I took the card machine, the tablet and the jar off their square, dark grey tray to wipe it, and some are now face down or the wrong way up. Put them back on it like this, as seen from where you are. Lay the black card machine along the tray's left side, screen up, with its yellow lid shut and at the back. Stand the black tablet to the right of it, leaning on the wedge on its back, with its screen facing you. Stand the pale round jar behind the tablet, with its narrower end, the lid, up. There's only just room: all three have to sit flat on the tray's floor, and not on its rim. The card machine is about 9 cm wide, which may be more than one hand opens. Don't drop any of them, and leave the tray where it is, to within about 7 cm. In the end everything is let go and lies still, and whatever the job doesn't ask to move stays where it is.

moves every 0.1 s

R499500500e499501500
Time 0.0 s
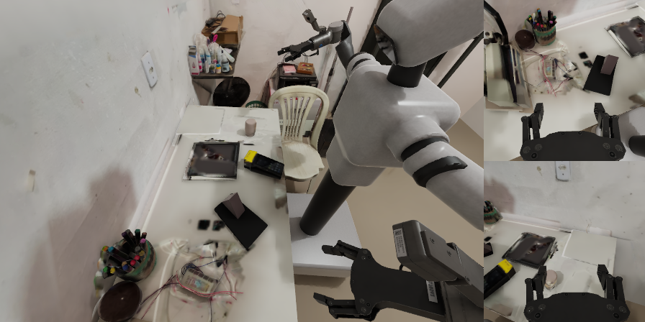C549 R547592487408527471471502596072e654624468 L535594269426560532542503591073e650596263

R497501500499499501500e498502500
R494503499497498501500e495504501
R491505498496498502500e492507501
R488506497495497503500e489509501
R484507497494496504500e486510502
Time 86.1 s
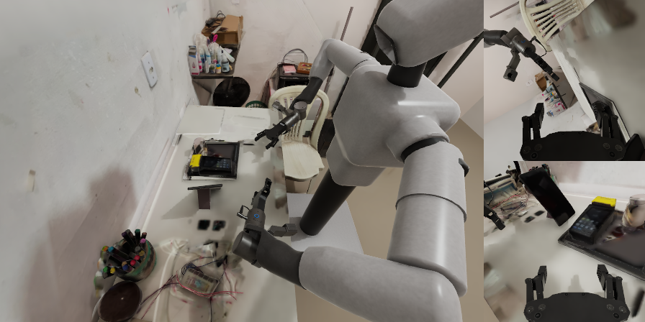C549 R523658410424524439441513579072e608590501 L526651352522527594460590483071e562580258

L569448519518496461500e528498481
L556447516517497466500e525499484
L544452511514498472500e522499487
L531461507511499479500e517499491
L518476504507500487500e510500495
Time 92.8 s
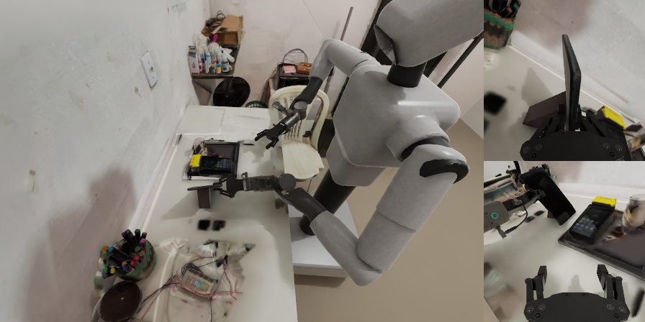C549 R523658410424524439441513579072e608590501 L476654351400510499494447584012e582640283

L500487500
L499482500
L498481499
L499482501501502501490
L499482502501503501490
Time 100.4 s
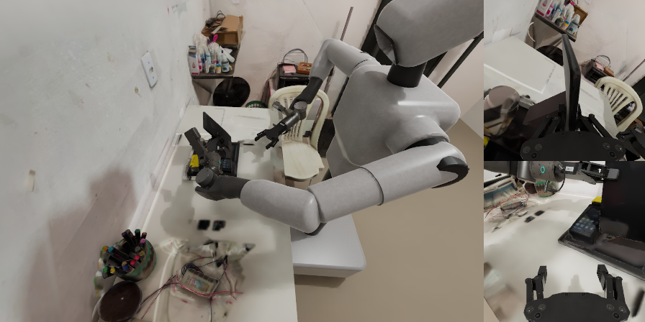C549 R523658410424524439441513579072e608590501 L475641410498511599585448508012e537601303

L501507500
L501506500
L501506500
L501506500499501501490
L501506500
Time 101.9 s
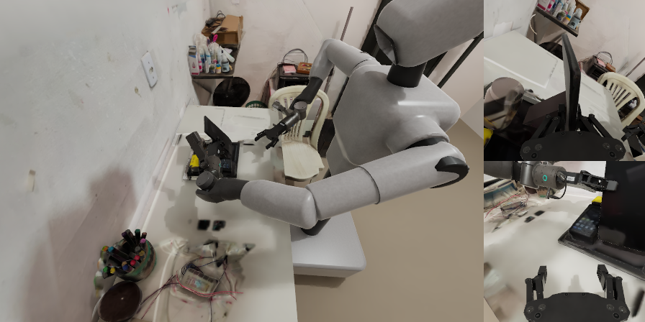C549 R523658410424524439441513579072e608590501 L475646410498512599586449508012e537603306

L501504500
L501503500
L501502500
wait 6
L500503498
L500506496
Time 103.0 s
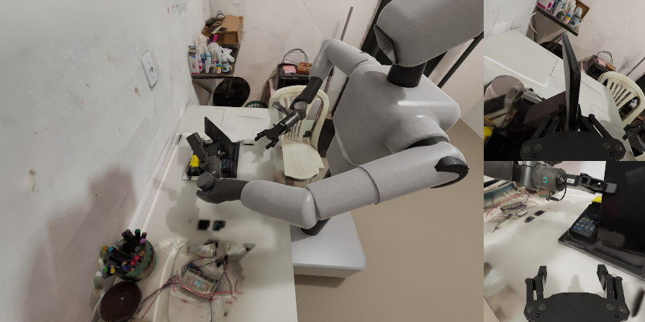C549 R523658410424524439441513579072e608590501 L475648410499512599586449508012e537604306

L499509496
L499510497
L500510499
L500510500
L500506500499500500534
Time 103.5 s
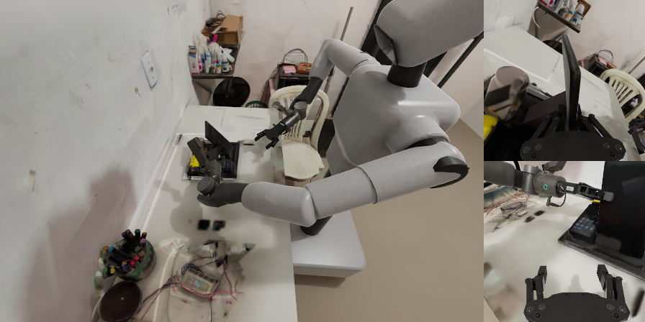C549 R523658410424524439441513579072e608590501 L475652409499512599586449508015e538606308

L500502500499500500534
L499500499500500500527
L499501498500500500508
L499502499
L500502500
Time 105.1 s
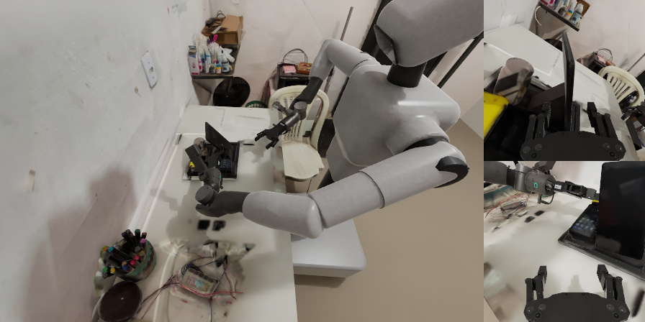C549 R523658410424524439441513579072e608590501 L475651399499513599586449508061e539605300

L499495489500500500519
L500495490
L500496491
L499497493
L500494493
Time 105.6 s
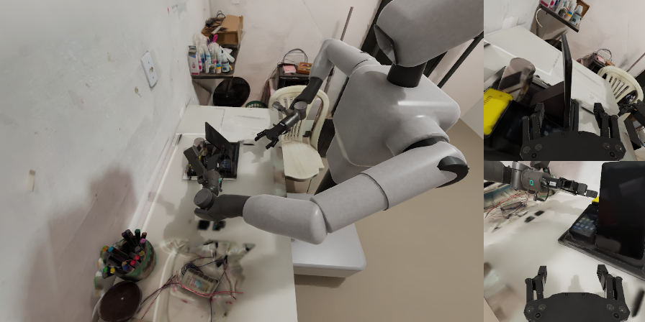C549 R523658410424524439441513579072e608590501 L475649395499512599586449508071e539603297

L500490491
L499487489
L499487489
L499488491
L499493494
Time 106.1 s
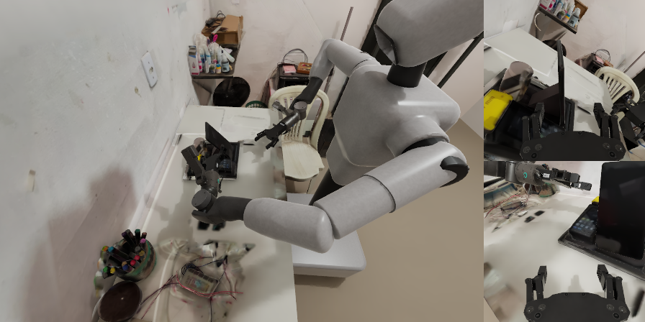C549 R523658410424524439441513579072e608590501 L475644391499513599586449508071e540600292

L500497498
hold
hold
L499499499
L499499499
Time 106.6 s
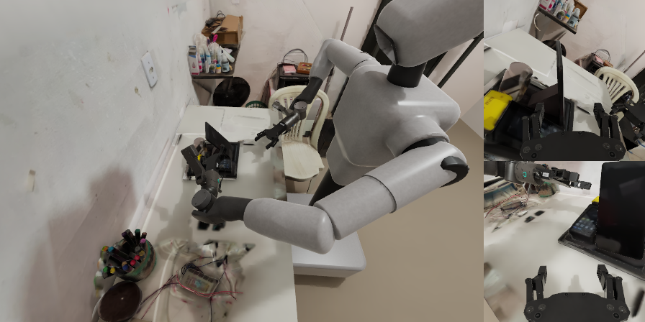C549 R523658410424524439441513579072e608590501 L475644391499513599586449507071e540600292

hold
hold
hold
hold
hold
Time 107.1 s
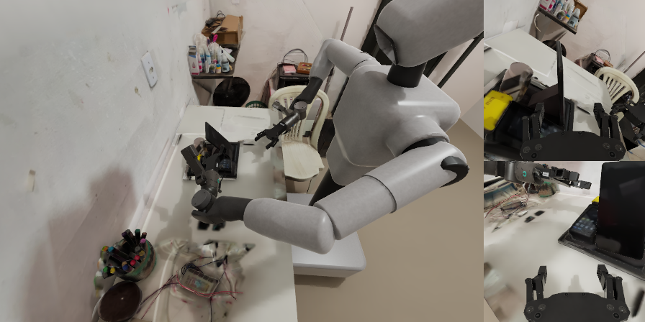C549 R523658410424524439441513579072e608590501 L475644390499513599586449508071e540599292

hold
hold
hold
hold
hold
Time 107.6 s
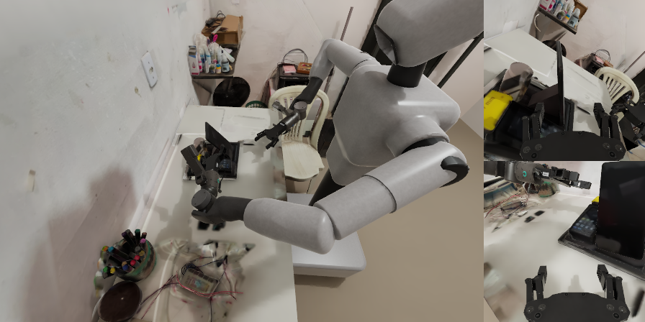C549 R523658410424524439441513579072e608590501 L475644390499513599586449508071e540599292

done
